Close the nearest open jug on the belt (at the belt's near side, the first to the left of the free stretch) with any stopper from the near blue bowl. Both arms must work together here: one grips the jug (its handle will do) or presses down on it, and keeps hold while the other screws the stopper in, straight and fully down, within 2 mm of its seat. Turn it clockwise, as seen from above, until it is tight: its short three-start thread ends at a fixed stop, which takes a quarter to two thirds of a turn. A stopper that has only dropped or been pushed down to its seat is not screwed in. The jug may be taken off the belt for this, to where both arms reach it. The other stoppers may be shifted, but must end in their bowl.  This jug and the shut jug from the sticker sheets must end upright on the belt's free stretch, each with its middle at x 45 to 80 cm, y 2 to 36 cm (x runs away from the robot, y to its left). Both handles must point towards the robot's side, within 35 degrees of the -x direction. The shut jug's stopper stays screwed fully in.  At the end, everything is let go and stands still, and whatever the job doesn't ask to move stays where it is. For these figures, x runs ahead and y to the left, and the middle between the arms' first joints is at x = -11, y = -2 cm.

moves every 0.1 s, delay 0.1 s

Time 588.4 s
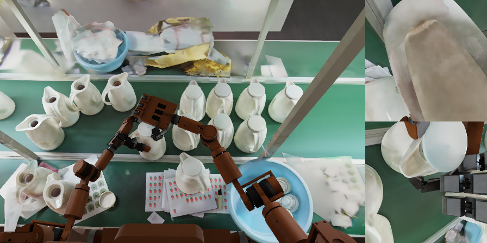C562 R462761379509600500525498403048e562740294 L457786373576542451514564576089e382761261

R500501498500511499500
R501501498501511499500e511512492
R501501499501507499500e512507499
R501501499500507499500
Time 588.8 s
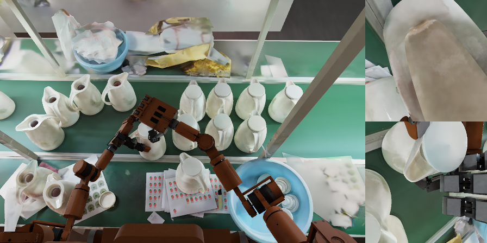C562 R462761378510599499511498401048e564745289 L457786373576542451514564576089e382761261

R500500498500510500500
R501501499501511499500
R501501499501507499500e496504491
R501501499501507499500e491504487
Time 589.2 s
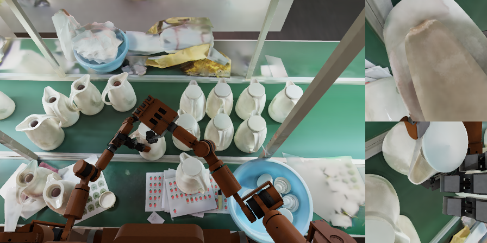C562 R462761377510599497498497400048e563747284 L457786373576543451514563576089e382761261

R500500499500510499500
R500501498501511498500
R500501498500507499500e484501481
R499501497500506500500
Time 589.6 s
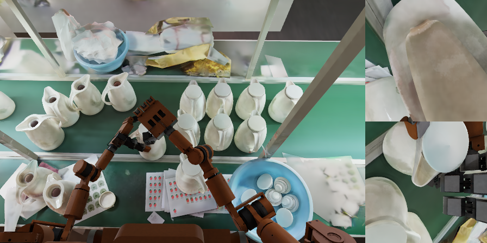C562 R462761377511599496485498401048e554748275 L457786373576542451514564576089e382761261

R500500499500508500500
R500501499500505499500
R500501499
hold
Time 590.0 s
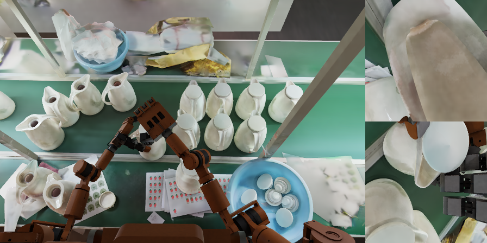C562 R462761376511599496477498403048e549747269 L457786373576542451514563576089e382761261

hold
R500498499497498500540
R501496499494496499540
R502493500492492497514
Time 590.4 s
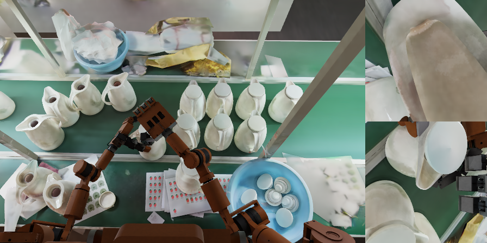C562 R462761375511599492479494402082e549746272 L457786373576542451514563576089e382761261

R503490500490489495500e515488542
R503491500492486496500e525486550
R505493503495485496500
R503496504497484499500
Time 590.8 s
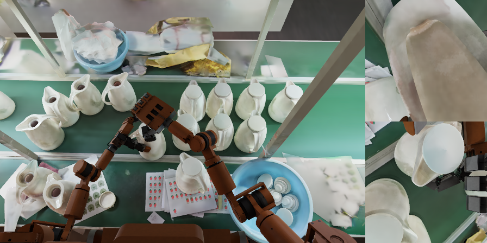C562 R463758376519597483496484401089e555742286 L457786373576542451514563576089e382761261

R501500504500484502500e521488529
R499499502500491503500e516493518
R500500502501495503500
R499502502502493503500
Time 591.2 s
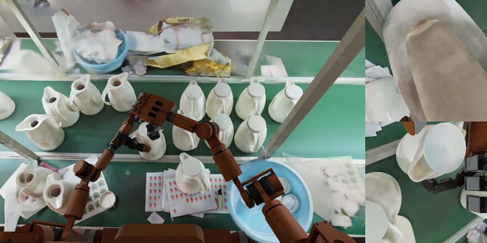C562 R464758378521597487513484402090e562737297 L457786373576542451514563576089e382761261

R499502501501493504500
R499501501501494503500
R499501500501496502500
R499500500501497503500
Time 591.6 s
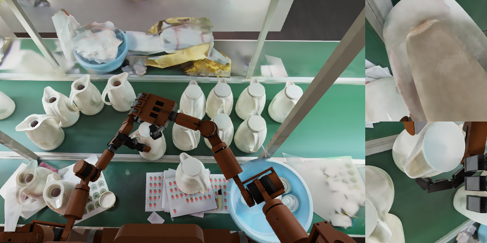C562 R464759378518598492523488403090e562736298 L457786373576542451514563576089e382761261

R499501501501496503500e504499504
R498501500501496503500e503498505
R499503500501496502500
R499502501501496502500
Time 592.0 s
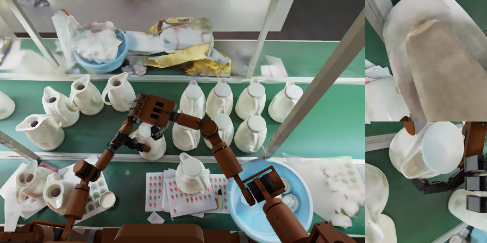C562 R463759378515599495529491405090e563736299 L457786373576542451514563576089e382761261

R499501501501496503500
R499501500501497503500
R499501500501497503500
R499501500502496502500
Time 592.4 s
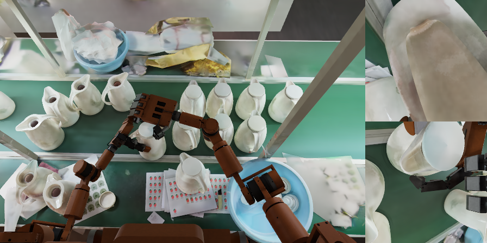C562 R463760380512599499533495406090e562735300 L457786373576542451514563576089e382761261

R498501500501496502500
R498501500501497503500
hold
hold
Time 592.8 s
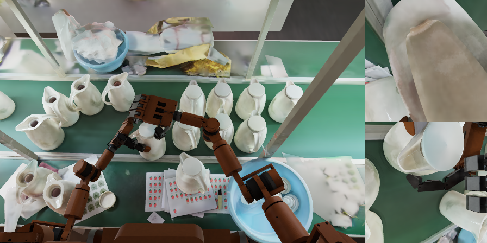C562 R463761380509600502538498407090e561733300 L457786373576542451514563576089e382761261

hold
hold
R500501500500499500491
R500502501500499500491
R500502501500499500481
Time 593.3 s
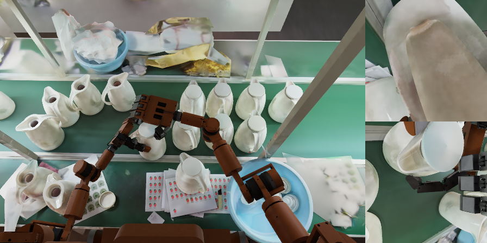C562 R463761380509600501539498408080e561733301 L457786373576542451514563576089e382761261

R500502500500499500481
R500502500500498500492
R500503501500498499486
R500502501
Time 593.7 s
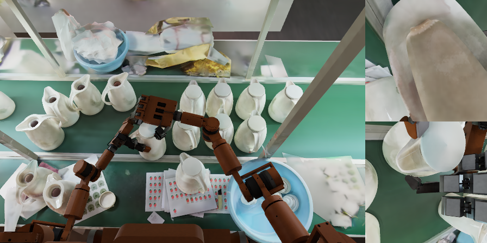C562 R463762380508600501541497409048e560731301 L457786373576542450514563576089e382761261

hold
hold
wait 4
R500500499500503500500
R500500498500507500500
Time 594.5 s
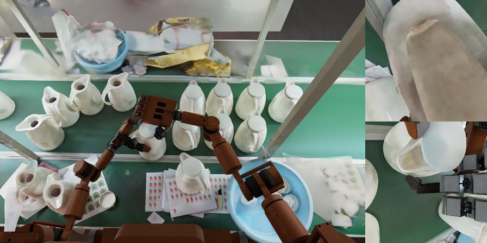C562 R463762380509600501541497409048e560731301 L457786373576542451514564576089e382761261

R501501498500512499500
R501502497500514499500
R501502497501511499500
R501501497500510500500
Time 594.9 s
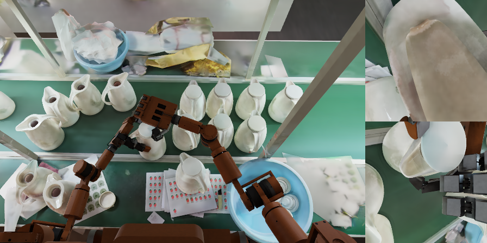C562 R462761379510600500525497403048e562740294 L457786373576542451514564576089e382761261

R501502497500511500500e510513490
R500502498500511499500e511511492
R502501500500507499500
R501500499501507499500
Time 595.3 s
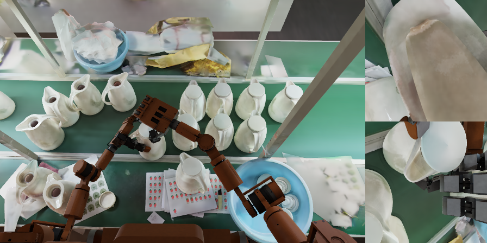C562 R462761378510599498511497401048e565745289 L457786373576542451514563576089e382761261

R500501498500509499500
R500502498500510499500e497506488
R501501499501508499500e498504492
R501501500501508498500
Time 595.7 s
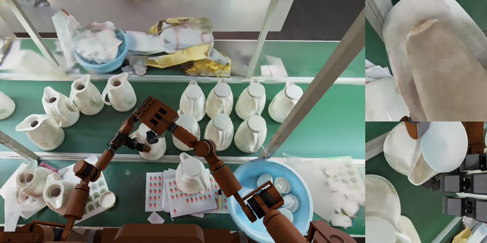C562 R462761377510599496498496400048e563747285 L457786373576543451514563576089e382761261

R500501499500510499500
R500501498501511499500
R500501498500507499500
R499501498500506499500e486499486
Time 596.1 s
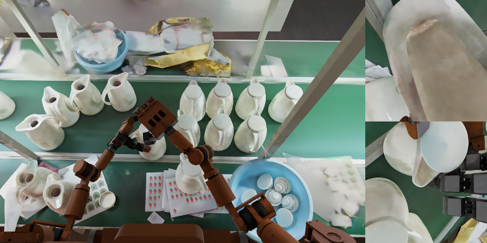C562 R462761376510599496485497401048e555748275 L457786373576542451514563576089e382761261

R499500498500508500500e483497482
R501502499500505499500
hold
hold
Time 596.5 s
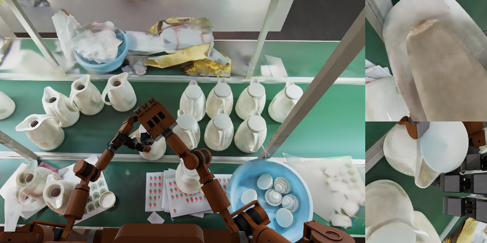C562 R462761376510599495477497403048e549748270 L457786373576542451514563576089e382761261

hold
hold
R500498500498498499540
R501496499495495498540
R502492499492491497515
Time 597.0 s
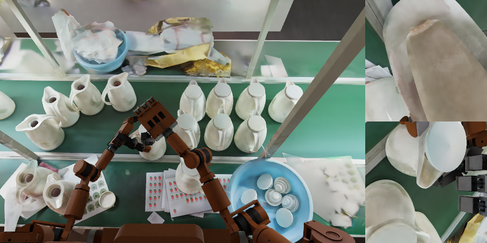C562 R463762376512599492479495402081e550747272 L457786373576542451514563576089e382761261

R502491499490489496500e515487543
R502492501492487496500e525486551
R506493505495485495500
R502496503497484499500
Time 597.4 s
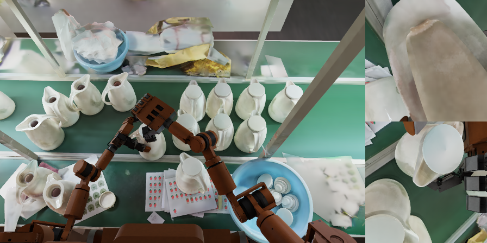C562 R463758376519597483496484401089e556742286 L457786373576542451514563576089e382761261

R501499504500484502500
R500499501500491502500e515493517
R499500500500494503500e512497510
R500502503503493503500
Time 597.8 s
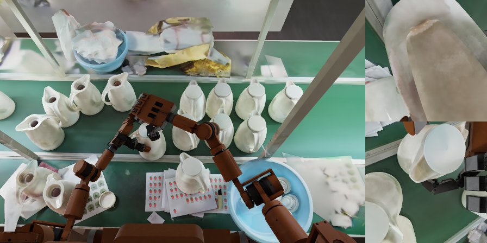C562 R464758377522597487514484402089e562738296 L457786373576542451514563576089e382761261

R497500500501493504500
R498501500501494504500
R499501500501496503500
R499500500500497503500
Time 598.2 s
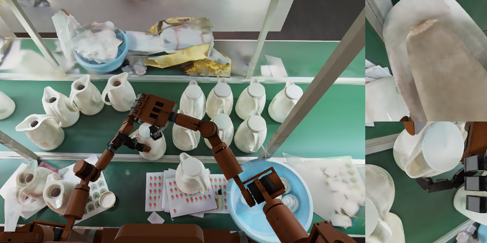C562 R464759378519598493523489403089e563737298 L457786373576542451514563576089e382761261

R499501501501496502500
R499501500501496502500
R498502500501496503500
R498501501501496503500
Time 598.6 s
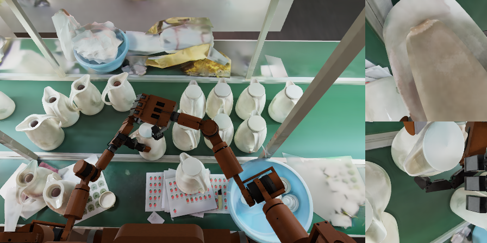C562 R464760379517599496528491404089e562736298 L457786373576542451514563576089e382761261

R499501500501497503500e503498505
R499501500501497503500e504498505
hold
R499500501500497501500
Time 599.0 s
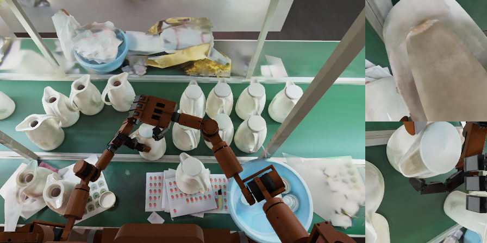C562 R463760378513599499534494406089e562735299 L457786373576542451514563576089e382761261

R499501501501496502500
R499501501501497503500
R499501500501497503500
hold
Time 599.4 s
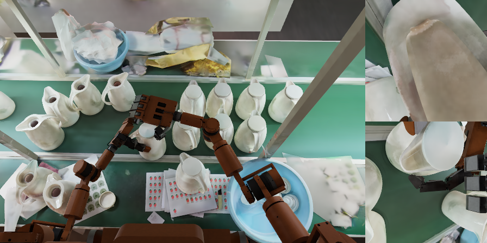C562 R463762380511599501537497407089e562734300 L457786373576542451514563576089e382761261

hold
hold
hold
R500501501500499500491
R499501502500498500491
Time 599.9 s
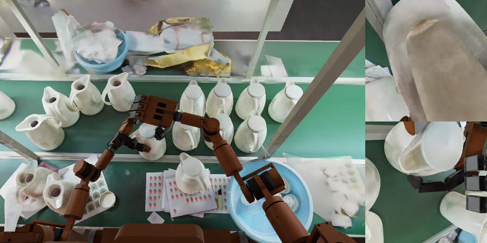C562 R463762380510600501539498408084e561733301 L457786373576542451514563576089e382761261

R499501501500498500481
R499501501500498500481
R499500501500499501492
R500500501500499501486
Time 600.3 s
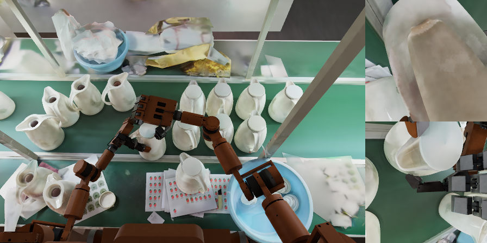C562 R463762380509600502541498409055e561731302 L457786373576542450514563576089e382761261

hold
hold
hold
hold
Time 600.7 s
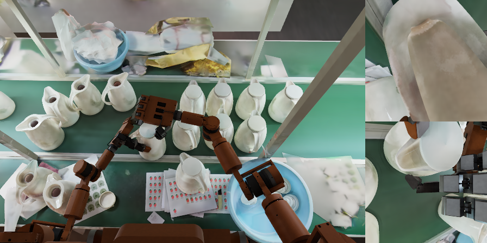C562 R463762380509600501542498409048e560731302 L457786373576542450514563576089e382761261

R500500499500504499500
R500500498500508499500
R501501498500514499500
R502502496500517499500
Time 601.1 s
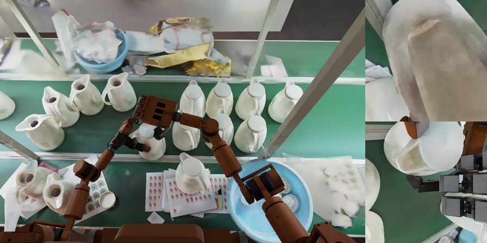C562 R463762380510599501534498406048e562735299 L457786373576542450514564576089e382761261

R502503496500518499500
R501501496500519499500
R501501496501519499500e507516483
R500501497502518498500e495513477
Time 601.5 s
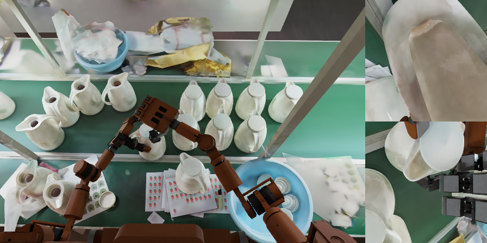C562 R463762378511599497507496400048e563745288 L457786373576542450514563576089e382761261

R501502500502510498500
R500500499501510499500
R499500496499514499500
R499500497500511499500
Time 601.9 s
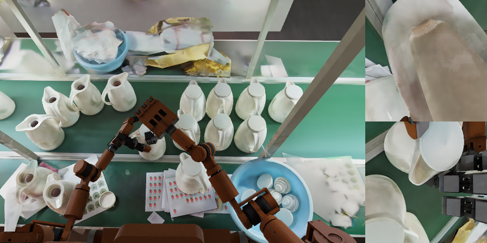C562 R463762377512599496488498401048e558748279 L458786373576542450515564576089e382761261

R498501496500510500500e480497478
R498501497499512500500e491499489
R499500498500512498500
R502501501502507497500
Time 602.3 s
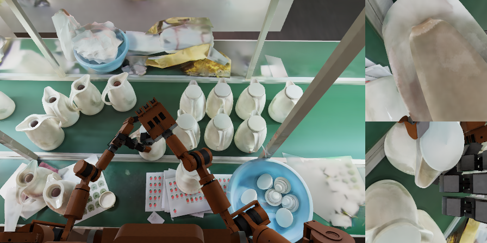C562 R463762376511599493471497404048e550748269 L458786373576542450515564576089e382761261

R502500501502507498500
R499501498500510499500
R501500500501511497500
R502499501502509497500
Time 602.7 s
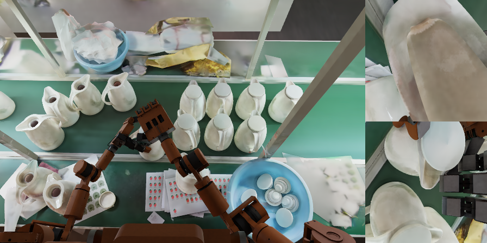C562 R462762375511599492459497409048e550748271 L458786373576542450515564576089e382761261

R501500500501508498500
R500500499500510499500
R500500500501511498500e507483540
R501499501501509498500
